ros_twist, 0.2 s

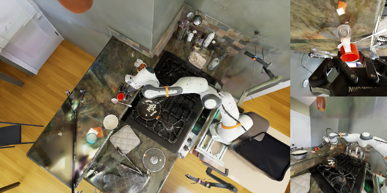R 841 238 236, 36 69 -63, -90 44 -3, 54. Camera 520 386 1540, 12 -19 -97, -85 -53 0

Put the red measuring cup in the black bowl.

twist: {linear: {x: 0.000, y: 0.002, z: 0.007}, angular: {x: -0.01, y: 0.00, z: 0.02}}
gripper: {position: 0.014}
